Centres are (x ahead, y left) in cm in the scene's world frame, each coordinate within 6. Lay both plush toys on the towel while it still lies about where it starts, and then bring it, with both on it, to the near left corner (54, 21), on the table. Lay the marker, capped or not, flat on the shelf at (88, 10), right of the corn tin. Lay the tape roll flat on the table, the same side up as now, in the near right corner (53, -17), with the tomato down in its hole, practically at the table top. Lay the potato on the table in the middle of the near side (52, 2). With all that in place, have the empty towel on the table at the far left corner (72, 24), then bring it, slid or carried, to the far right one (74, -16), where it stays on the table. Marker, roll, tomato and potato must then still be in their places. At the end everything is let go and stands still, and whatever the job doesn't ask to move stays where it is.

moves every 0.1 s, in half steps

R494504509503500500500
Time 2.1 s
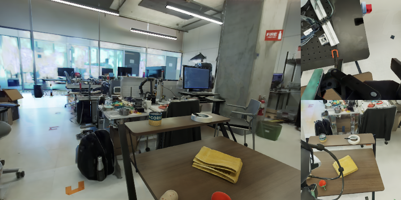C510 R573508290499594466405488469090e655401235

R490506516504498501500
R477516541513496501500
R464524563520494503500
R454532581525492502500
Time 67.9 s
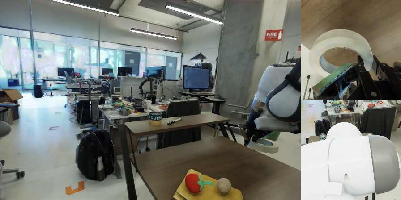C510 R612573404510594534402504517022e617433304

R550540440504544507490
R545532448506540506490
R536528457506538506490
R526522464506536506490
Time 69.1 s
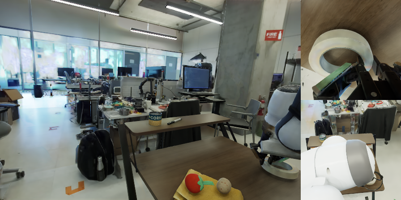C510 R624590394519593532408505540022e609444306

R491508494504508510490
R489508497504508510490
R489510497504508510490
R489508497504508510490
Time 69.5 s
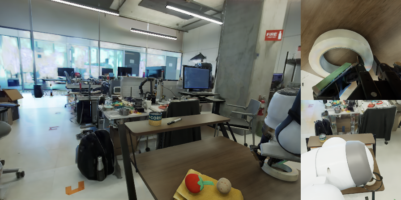C510 R624592394519593532408505540022e608445307

R490506496504508510490
R490506496503508511490
R491506494502508510524
R491506494502508510524
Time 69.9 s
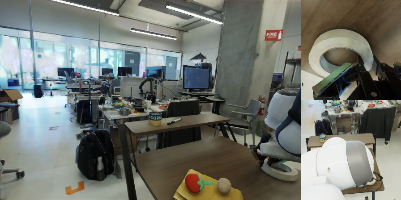C510 R624592394519593532409504540026e608446307

R490506493502508510524
R493502496503506508516
R496496496503504506506
R497492497
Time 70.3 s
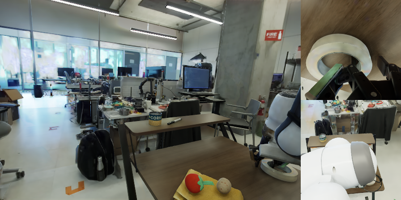C510 R623593394516593533410501543046e610446309

R499492496
R500492494
R500492494
R501492493
R501492493
R500494494
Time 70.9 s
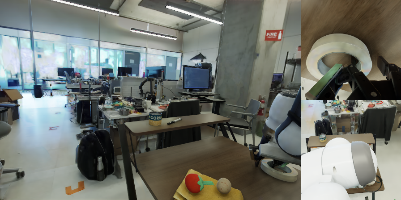C510 R623593394516593533410500543046e610446309

R500494494
R499496496
hold
hold
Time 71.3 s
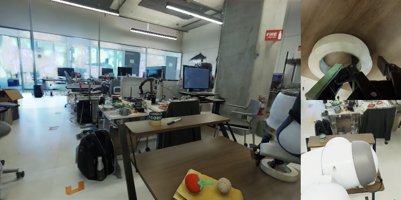C510 R623592393516593533410500544046e610445308

hold
hold
hold
hold
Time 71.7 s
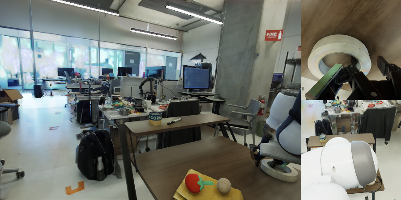C510 R622592393516593533410500543046e610445308

hold
R503502503
R503490503
R503480503
R503448503
R503418500
R487396487497494497500
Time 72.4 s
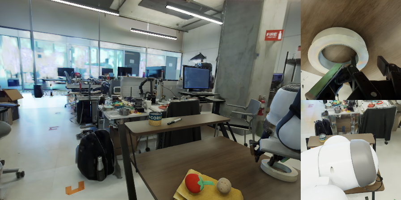C510 R622587395516592535410499543046e610441306

R469388472494488497500
R446406455493474499500
R430430443490462499500
R450458451491468497500
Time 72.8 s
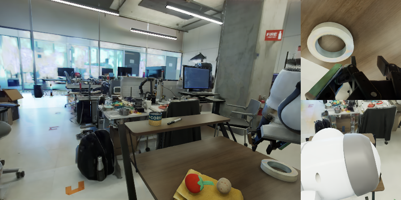C510 R613574391512593536405499533046e611431298

R450472451491466497500
R444476454491464497500
R443478458493466496500
R433474457494462497500
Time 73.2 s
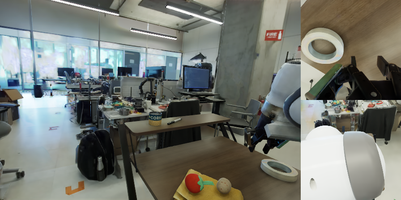C510 R605571385507593535402501517046e612426294

R426472456494460497500
R433474460494464497500
R432472458494462497500
R430472457494460497500
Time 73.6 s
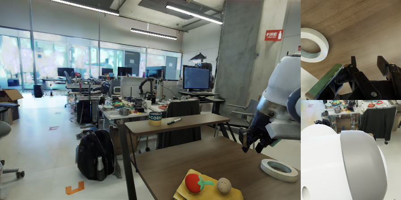C510 R594568379501594534400502499046e613423290

R440476461494464497500
R439478457493462496500
R434480456493458496500
R444482463494464497500
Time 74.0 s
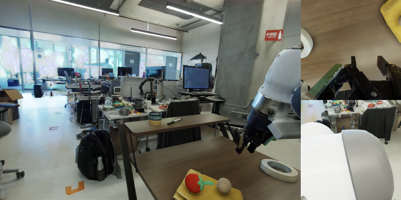C510 R583566373496595532402502481046e614421288

R441484460494462497507
R440484458494462497507
R447486463494464497507
R443488458494464497509
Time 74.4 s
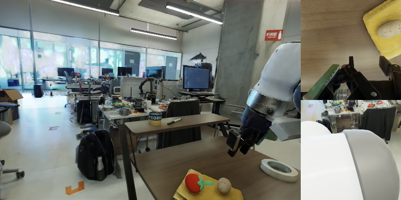C510 R572564366490595529407502464054e615419286

R440492456496460496507
R447494463496464496506
R444496460496462496507
R440496458494462494507
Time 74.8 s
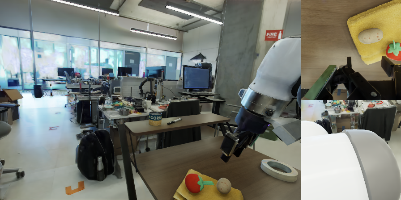C510 R562564358486596525415501447064e616419286

R447496468496466496507
R442496468496464496508
R443498472496464496508
R446500475496466496506
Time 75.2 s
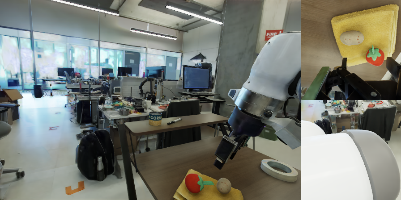C510 R552564350482596521426500433076e616418286

R462500488499474496500
R467502493499478496505
R473504496499482496505
R472506498499482496500
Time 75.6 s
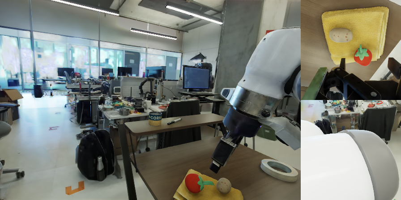C510 R547563346481596518433501426081e616418286

R475506500499484499500
R477508503499486499500
R482510507499488499500
R483512509499490496500
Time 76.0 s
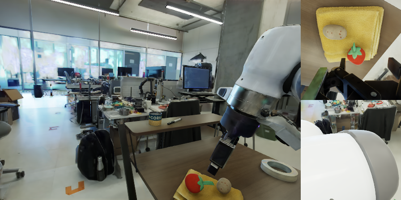C510 R544563344479596517438500422081e616418286

R482512507499490496500
R480512506499490496500
R483510509499492499500
R489510511
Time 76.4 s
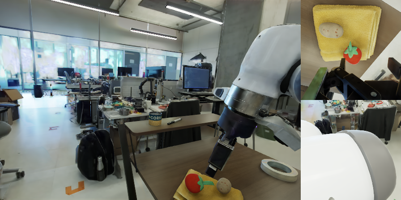C510 R542563343479597515441500419081e616419286

R493510516
R496510518
R496510518
R496510516
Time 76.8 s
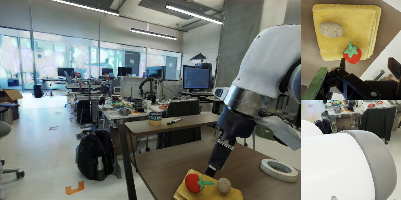C510 R542563343479597515441500419081e616419287

R496510516
R497508511
R497506506
hold
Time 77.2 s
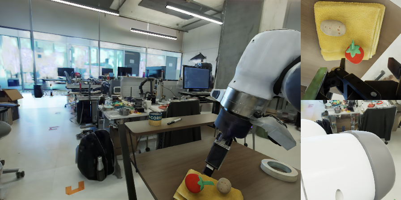C510 R541565345480597515442500419081e616421289

hold
R501498496
R503496497
R503496497
R503496497
R503496497
R503496497
R503496497
R503496497
R500504503499500496500
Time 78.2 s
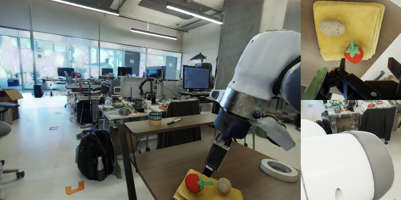C510 R541565345480597514442500419081e616421289

R496510510497498494500
R486530528494492489500
R472550548491488486500
R465570556490486485500
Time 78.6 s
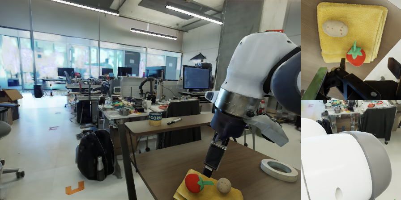C510 R541567347486598511445501417081e614423291

R463582556490488487500
R465580547491490492500
R471576533494494497500
R475566523
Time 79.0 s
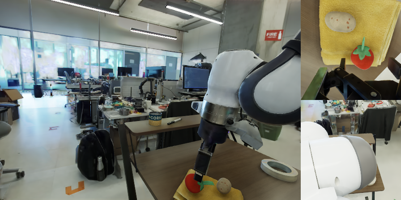C510 R538576352490599507448501415081e610431297

R479558516
R482548513
R483540512
R486532512
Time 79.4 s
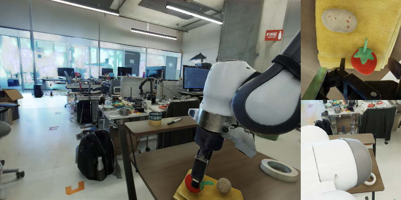C510 R537581353491599506448500414081e608435299

R486532512
R487532510
R487534510
R487532510
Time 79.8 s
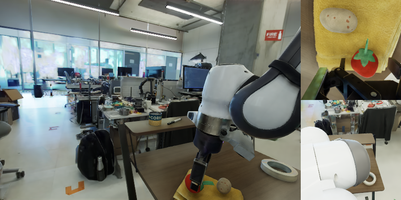C510 R537583353491599505448500414081e608437300

R487528510
R487522510
R487518510503498503460
R487516510503498503460
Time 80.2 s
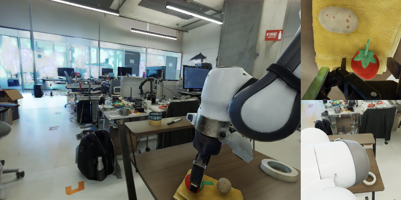C510 R537584353491599505449500414073e607438301

R490514510503498503460
R493512507503498503460
R496508504501500501460
R500504503500500500460
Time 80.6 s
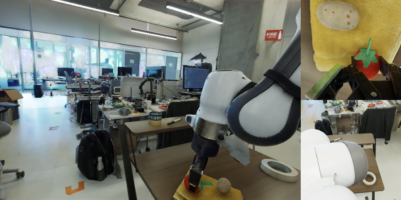C510 R535586354490599506449500414046e606440302

R501500501500500500460
R503500500500500500460
R503500500500500500460
R503488500
R501476499
R504442499
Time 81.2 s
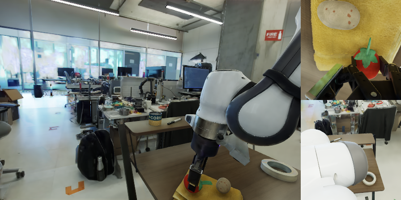C510 R535586355489599507449500414046e607439302

R507406498
R545388508497500497490
R586380512494500492490
R615408511490502490490
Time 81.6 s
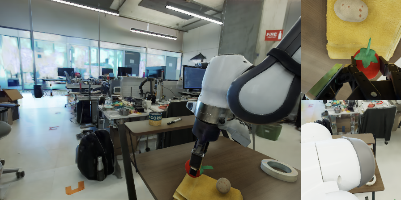C510 R538574360490599509450503414046e611433300

R625438507489502492490
R620464500489502492490
R588480488489502494490
R580484486489502494490
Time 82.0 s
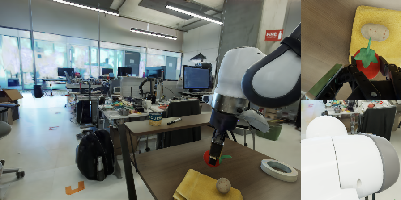C510 R554571365494600507449503414046e619428300

R580482489489502494490
R590478496489502494490
R578476495490502496490
R583474497490502496490
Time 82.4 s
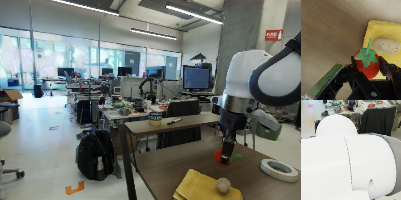C510 R565571369497600505449503414046e623427301

R586474497489502494490
R593476499489502494490
R576476496490502496490
R581476498491502494490
